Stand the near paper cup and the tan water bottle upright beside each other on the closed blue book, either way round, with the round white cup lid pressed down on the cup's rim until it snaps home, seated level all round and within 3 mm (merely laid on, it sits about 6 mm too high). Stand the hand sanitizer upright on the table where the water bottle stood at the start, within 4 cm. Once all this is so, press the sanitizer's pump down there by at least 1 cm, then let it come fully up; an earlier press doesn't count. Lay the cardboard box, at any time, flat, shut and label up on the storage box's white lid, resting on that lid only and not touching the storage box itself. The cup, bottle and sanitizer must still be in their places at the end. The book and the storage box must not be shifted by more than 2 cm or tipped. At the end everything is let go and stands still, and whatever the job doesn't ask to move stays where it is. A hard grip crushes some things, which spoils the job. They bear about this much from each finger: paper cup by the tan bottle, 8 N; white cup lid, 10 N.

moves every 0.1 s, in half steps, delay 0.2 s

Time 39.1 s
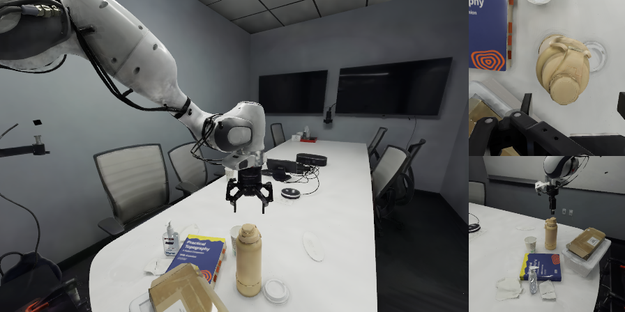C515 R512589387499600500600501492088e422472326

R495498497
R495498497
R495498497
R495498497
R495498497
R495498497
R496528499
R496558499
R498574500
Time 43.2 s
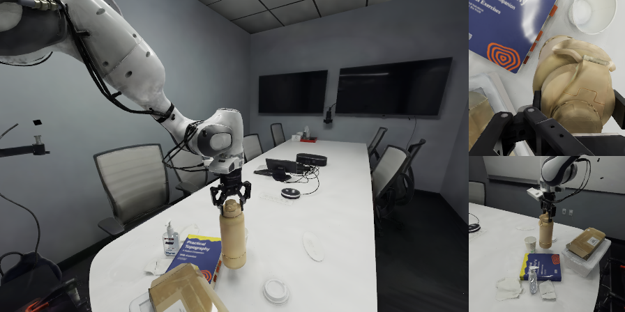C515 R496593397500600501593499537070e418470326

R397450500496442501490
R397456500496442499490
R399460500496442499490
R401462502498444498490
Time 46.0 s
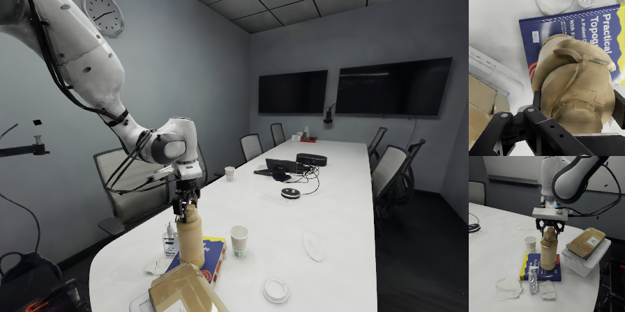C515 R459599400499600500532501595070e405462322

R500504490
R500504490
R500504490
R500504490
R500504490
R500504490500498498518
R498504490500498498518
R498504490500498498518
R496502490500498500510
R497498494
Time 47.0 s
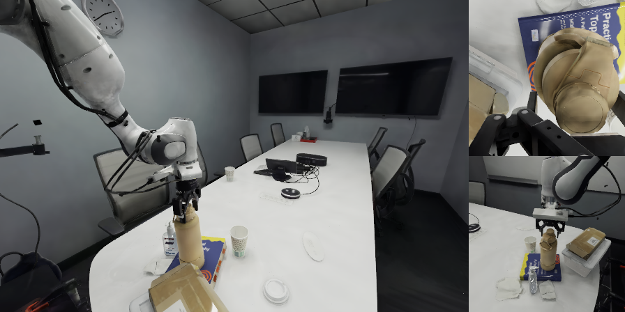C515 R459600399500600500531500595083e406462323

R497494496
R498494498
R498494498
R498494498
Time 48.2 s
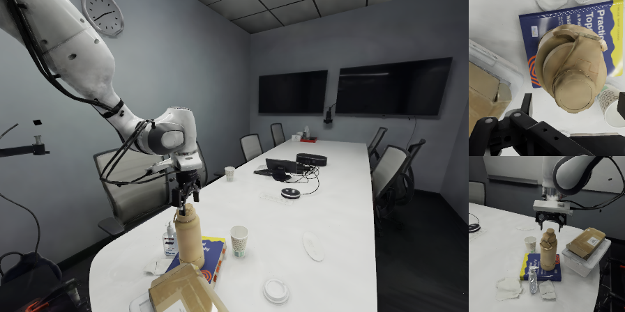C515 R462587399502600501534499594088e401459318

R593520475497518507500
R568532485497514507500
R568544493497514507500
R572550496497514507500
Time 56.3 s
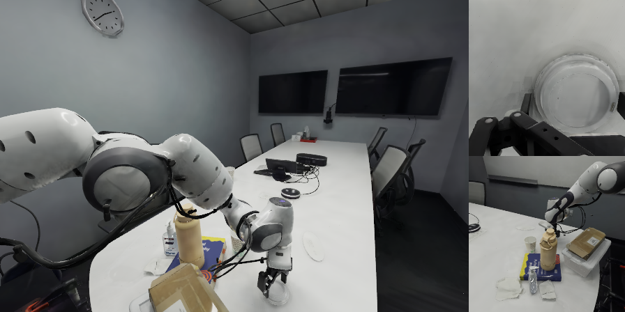C515 R535661379499600499581501558088e450527333

hold
hold
hold
hold
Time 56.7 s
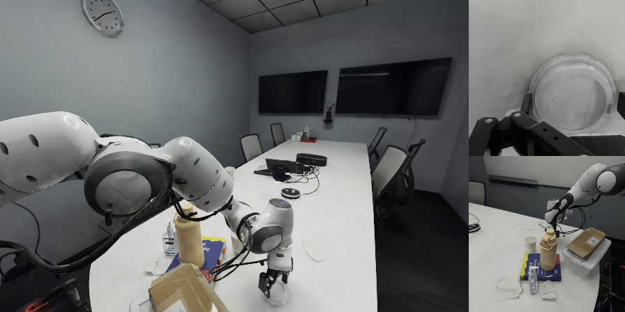C515 R536662380500600500581500558088e450529333

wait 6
R498498498500500502488
R497498496500500502488
R497498496500500502491
R495500497
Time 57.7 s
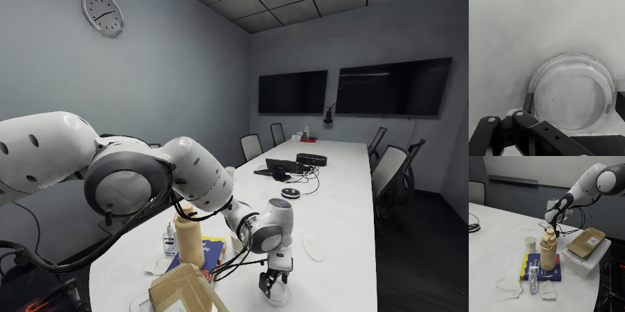C515 R536662380500600500581500559081e450529333

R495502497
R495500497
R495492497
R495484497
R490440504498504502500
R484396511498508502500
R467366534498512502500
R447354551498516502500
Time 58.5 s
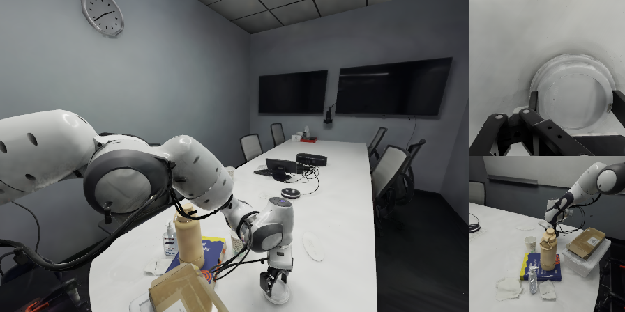C515 R537658381501600501581499559076e449524333

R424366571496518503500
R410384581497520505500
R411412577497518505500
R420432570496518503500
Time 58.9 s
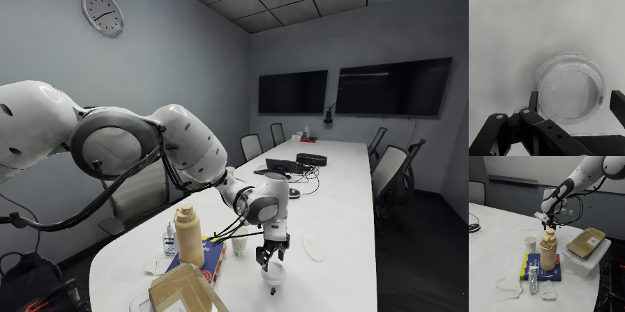C515 R532640390501600501583498555076e446513335

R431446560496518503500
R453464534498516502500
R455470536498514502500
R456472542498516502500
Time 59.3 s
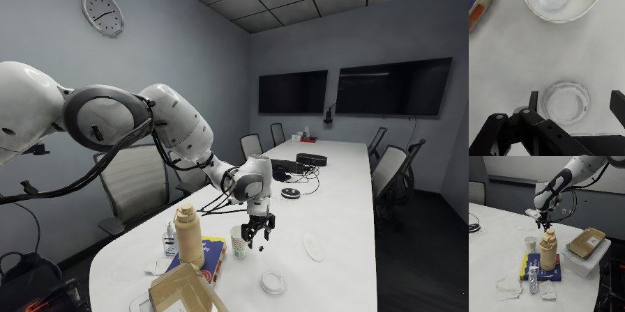C515 R521630403501600501586499551076e440504340

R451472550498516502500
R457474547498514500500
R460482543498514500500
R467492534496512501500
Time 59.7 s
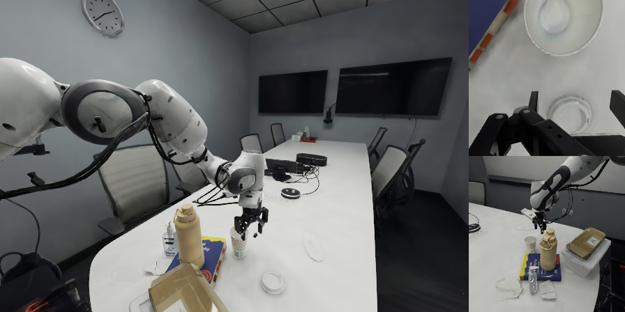C515 R515628410500600501588499548076e437502342

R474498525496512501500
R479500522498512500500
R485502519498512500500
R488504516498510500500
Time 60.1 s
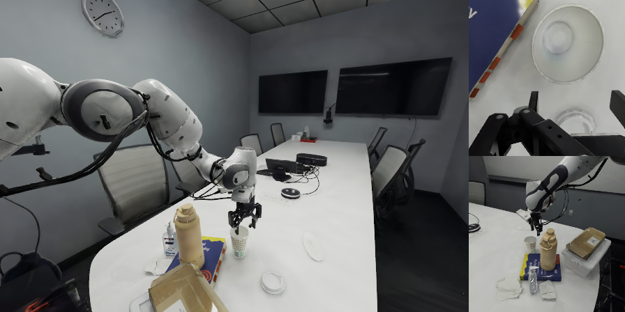C515 R510627416500600501589500546076e434502345

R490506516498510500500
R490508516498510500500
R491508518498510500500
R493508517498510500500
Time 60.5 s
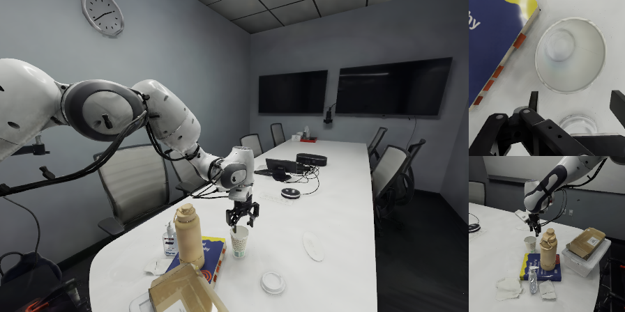C515 R508627418500600501590500545076e434502346

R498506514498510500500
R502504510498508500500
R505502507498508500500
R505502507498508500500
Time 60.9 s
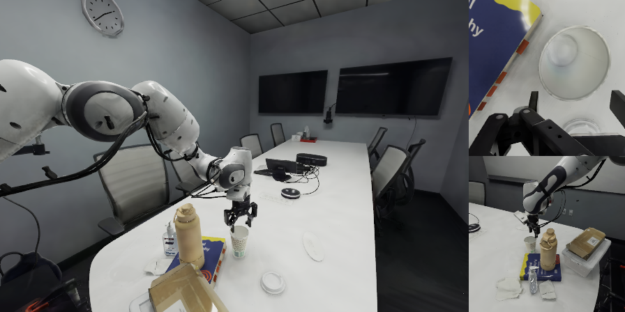C515 R506628419499600500590500544076e433502347

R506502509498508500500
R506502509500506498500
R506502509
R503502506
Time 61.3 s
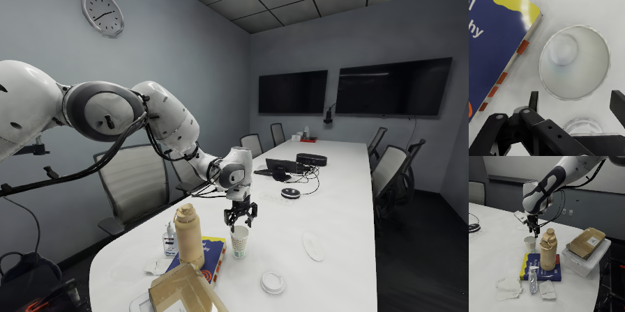C515 R506628419499600500591501542076e433502347

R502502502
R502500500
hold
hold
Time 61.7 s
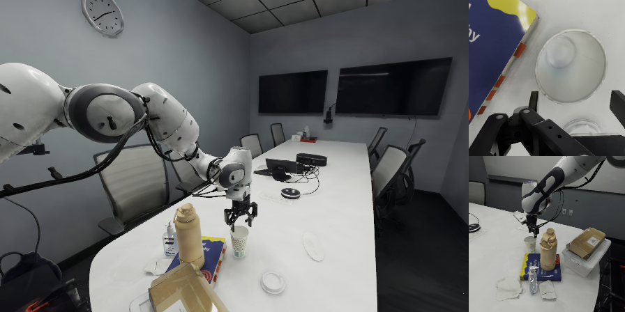C515 R507628420500600500591500540076e432503348

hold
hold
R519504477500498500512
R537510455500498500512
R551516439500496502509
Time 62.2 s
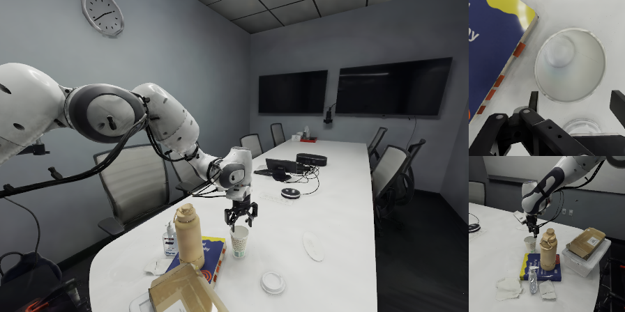C515 R507628420500600500592500540079e433503348

R560528430502492502500
R562536429502492502500
R562542433502490502500
R544532460504492499500
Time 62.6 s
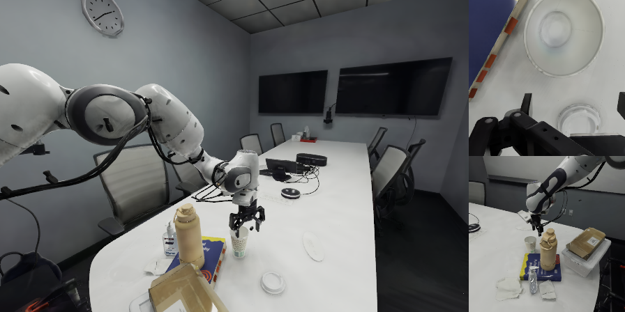C515 R514630411500600498592501540088e435504346

R543536465504492499500
R547538464506490499500
R554544455506490499500
R545536464506492497500
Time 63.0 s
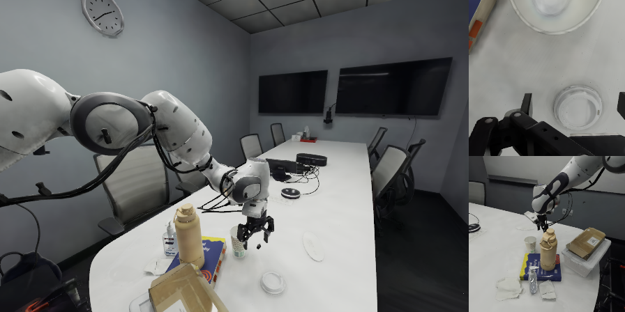C515 R520636402499600497591502541088e440508342

R549540462506492497500
R547542466506490497500
R547542466506490499500
R546540468506492499500
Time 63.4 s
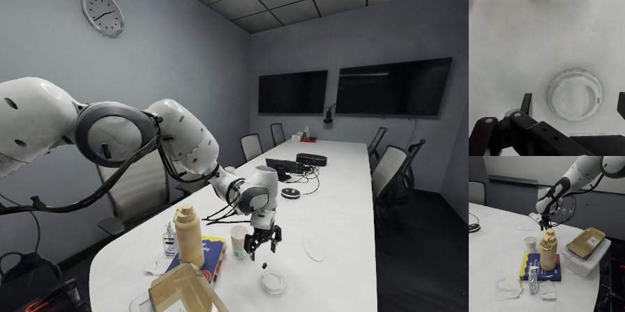C515 R526641395499600498591502542088e443512340

R533530480506492497500
R525530492506492497500
R518528499506492499500
R516528501506494499500
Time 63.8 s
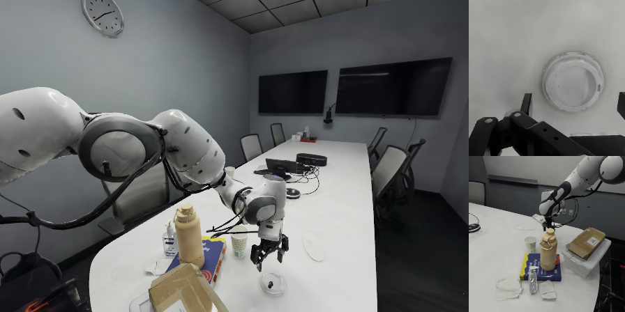C515 R532647388499600498590502544088e446517338

R516526499506494499500
R516524497506494499500
R516522497506494499500
R516522499506494497500
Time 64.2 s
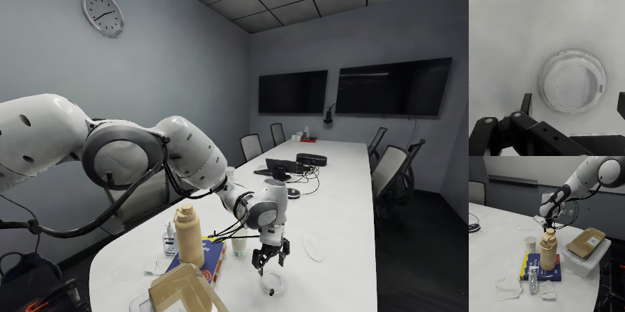C515 R532650388499600498590502544088e447520337

R516522499506494497500
R514518502506494497500
R512512502506494499500
R512508502506494499500
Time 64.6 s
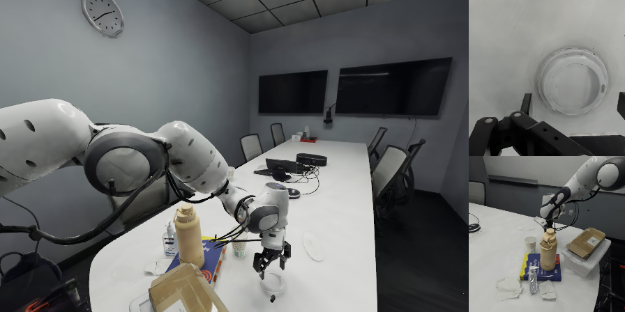C515 R533652387499600498589502545088e447523337

R511504502504494499500
R509502503504494499500
R507502503504496499500
R504502501
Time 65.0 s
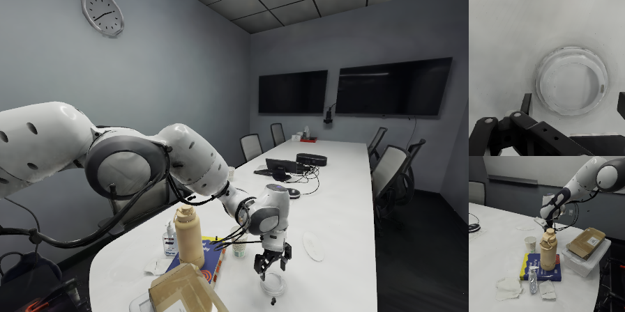C515 R534653387499600498589501545088e448524337

R504502501
R504502501
hold
hold
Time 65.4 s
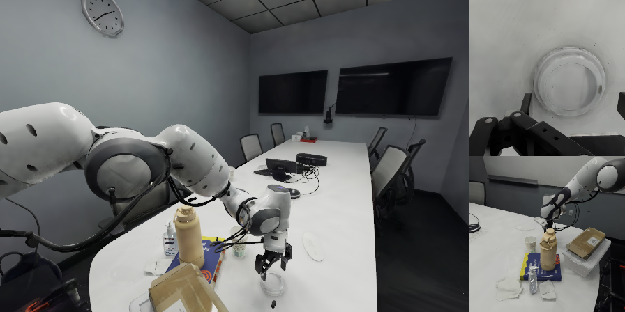C515 R534653387499600500589501546088e448524336

hold
hold
hold
hold
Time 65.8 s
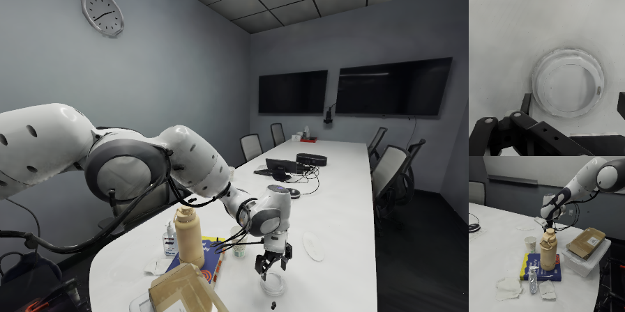C515 R535654387499600500589501547088e448525336

R498516500
R498528500
R498532502
R498532502
R501528504
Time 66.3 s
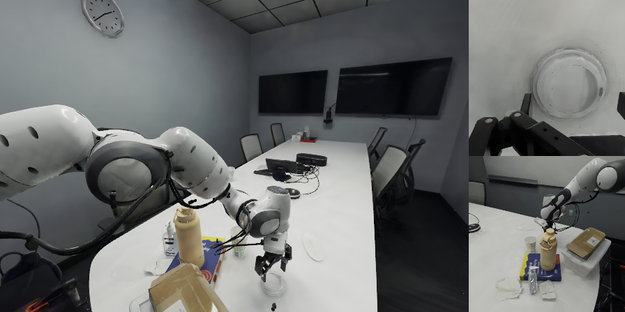C515 R534656387499600500588501547088e448526336

R503524504
R503518504
R503514504
R503512504
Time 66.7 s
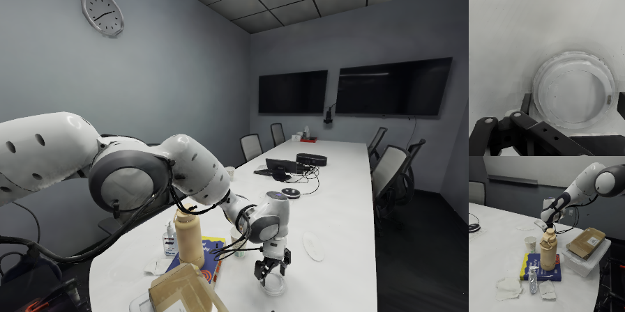C515 R534660387499600500588501547088e449529336

R503510504500500498493
R503510504500500500493
R501510504500500500495
R500510502
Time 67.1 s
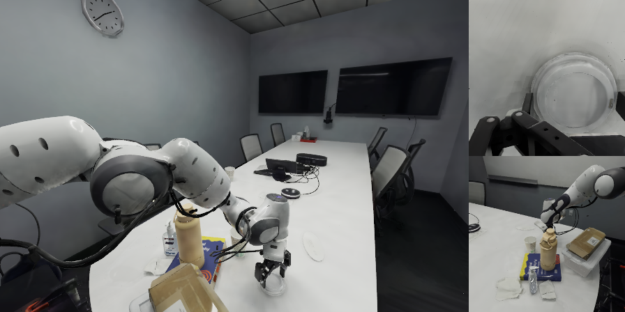C515 R534662387500600500588501547083e449531336

R500508502
R500506500
R498504500
R498504500
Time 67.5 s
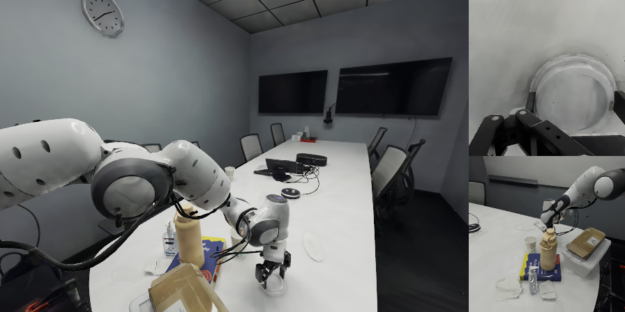C515 R535662388500600500588500547081e449532336

R498504500
R498504500
R498504500
R496504499
R496504499
R496504499
R496504499
R496504499
R496504499
R498500498500500500495
R498498500500500500495
R498498500500500500495
R496504499
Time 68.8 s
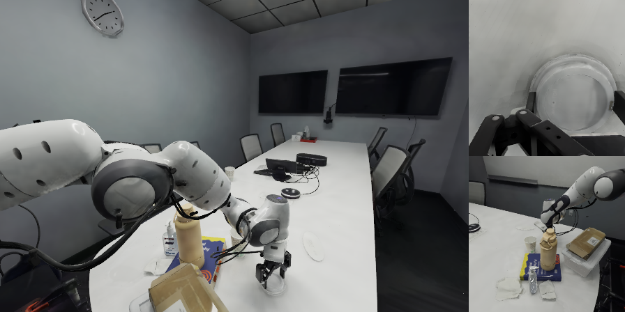C515 R535662388500600500588500547078e449533336

R495504497
R495504497
R495496497
R495486497
R495474497
R495462497
R495464497
R495464497
R495464497
R495464497
R495464497
R493468495
R491478493
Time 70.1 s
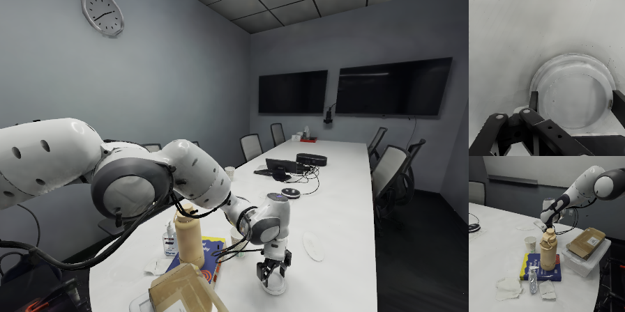C515 R536661388500600500588500547076e449532336

R491490493
R491500495
R495506497
R500506498
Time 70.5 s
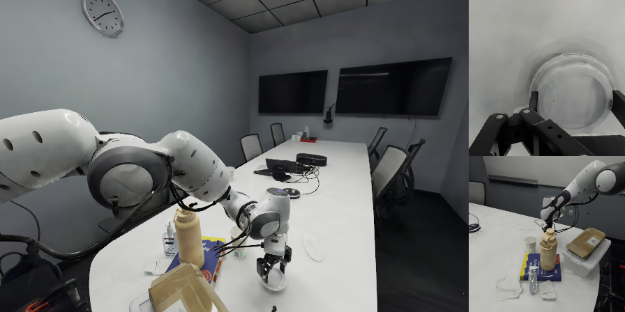C515 R535656388500600500588500547076e448527336

R504504501
R507502503
R509502503
R509502503
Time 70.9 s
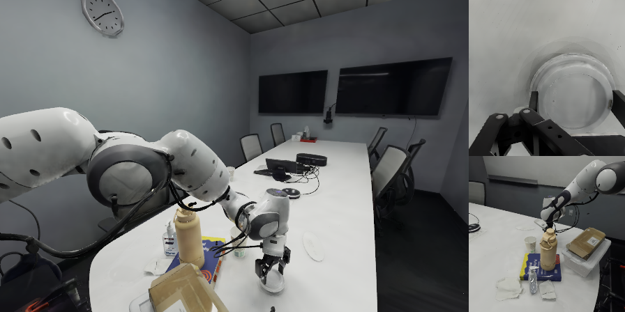C515 R534657387499600500588501547076e448527336

R509502503
R509502503
R507502503
R506502501
R506502501
R504504501
R504504499
R502506500
R502506500
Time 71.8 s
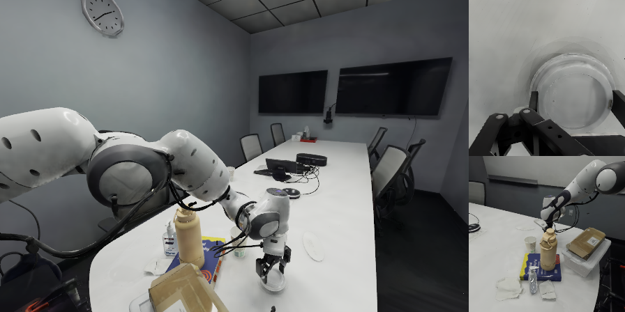C515 R534656388500600500588500547076e448527336

R502504500
hold
hold
hold
hold
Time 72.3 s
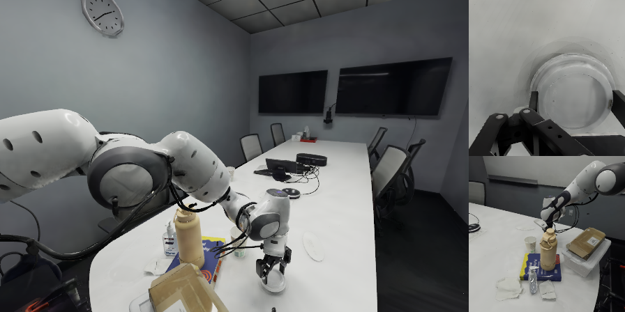C515 R535657388500600500588500547076e448527336

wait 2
R494458503498502500500
R491416508498504500500
R477382520498506502500
R456360529497508505500
R428362544497508507500
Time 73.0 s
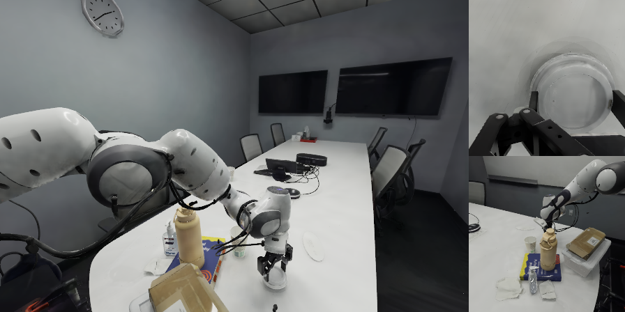C515 R537653389502600501589498546076e448525336

R407372553497508507500
R395402555495508507500
R395428551495506507500
R402448544495506507500
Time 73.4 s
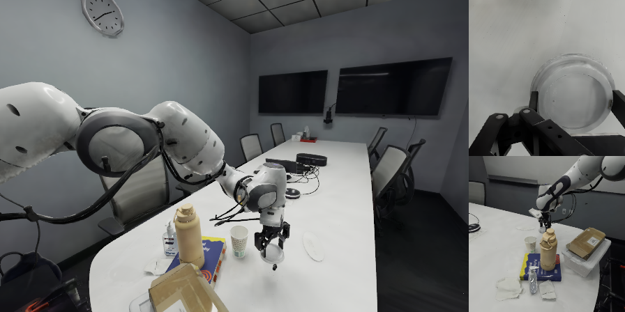C515 R533635398503600502590497543076e444513338

R407464541495506507500
R411472541495506505500
R417476540495506505500
R431480525497506505500
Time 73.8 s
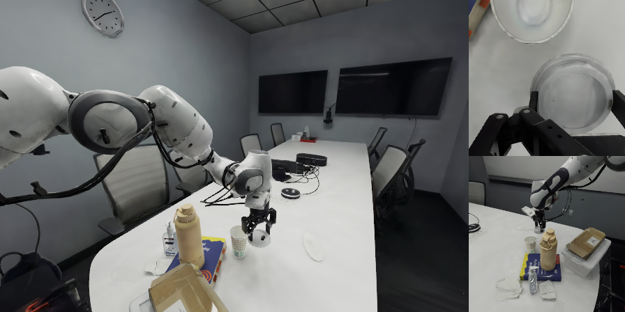C515 R521628410502600502591498541076e439506343

R440488518497504505500
R449492510497504505500
R453496510496504503500
R455496511496504503500
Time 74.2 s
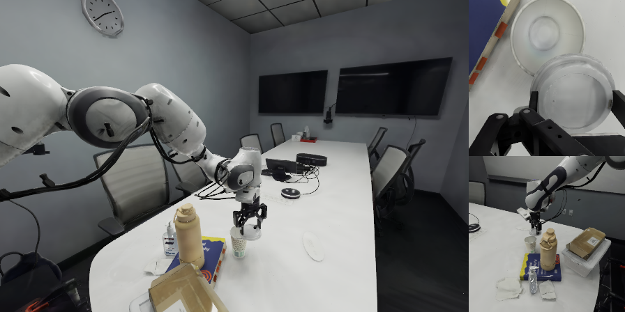C515 R515627416501600501592498540076e436505345

R459496511
R463498508
R468498505
R470500503
